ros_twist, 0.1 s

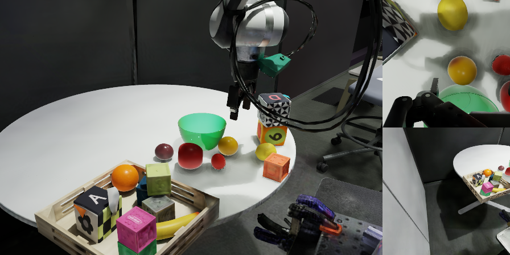R 454 -383 140, 4 1 -100, 1 100 1, 88. Camera 102 525 570, 44 -78 -44, -87 -49 0

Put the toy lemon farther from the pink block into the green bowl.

twist: {linear: {x: -0.004, y: 0.002, z: -0.001}, angular: {x: 0.00, y: 0.00, z: 0.00}}
gripper: {position: 0.088}
